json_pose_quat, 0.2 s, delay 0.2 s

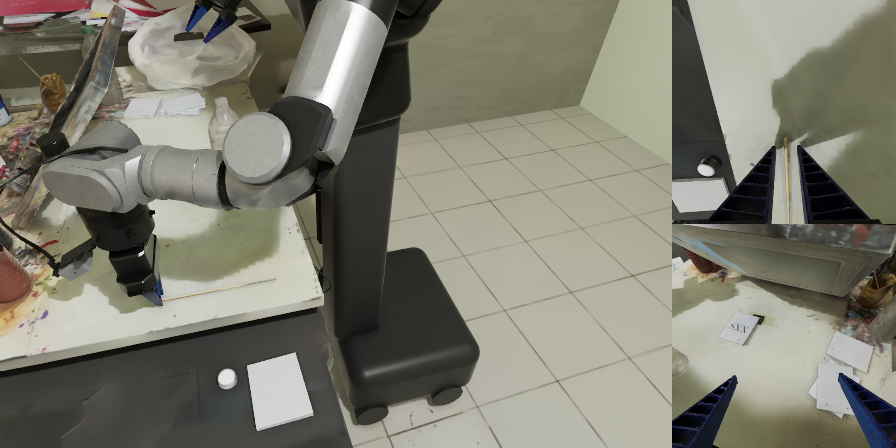R 242 -415 312, 75 32 -58, 39 -92 -1, 103. L 375 237 87, 0 -1 -100, -1 -100 1, 23. Camera 206 807 701, -19 -73 -66, -97 26 0
{"right": {"position": [0.242, -0.415, 0.312], "rotation": [0.094, -0.872, -0.175, -0.447], "gripper": 0.103}, "left": {"position": [0.375, 0.237, 0.087], "rotation": [0.004, 1.000, -0.003, 0.000], "gripper": 0.023}}

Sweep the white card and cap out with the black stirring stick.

{"left": {"position": [0.374, 0.237, 0.095], "gripper": 0.063}}
